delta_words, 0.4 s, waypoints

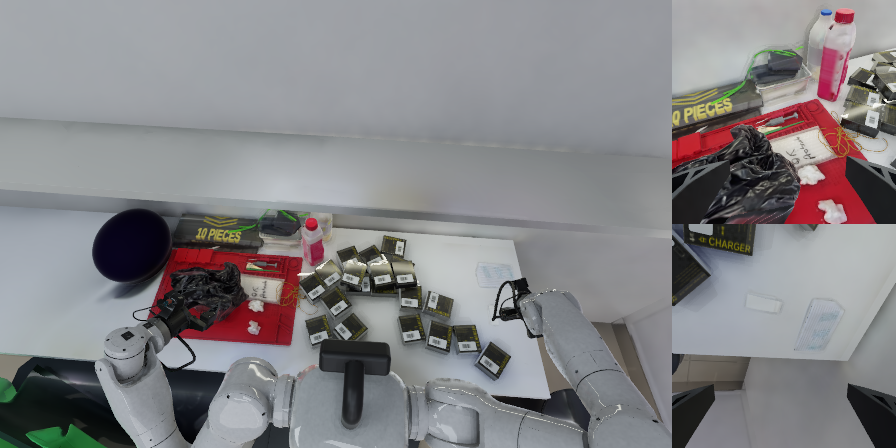R 538 969 366, 25 89 39, -25 -33 91, 90. L -353 964 379, 36 58 73, 89 1 -45, 90. Camera 1226, 1 84 55, 100 -1 0

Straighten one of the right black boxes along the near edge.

R left 74 down 64 away 21 tipnear 14 ccw 27 tipright 4 close 1
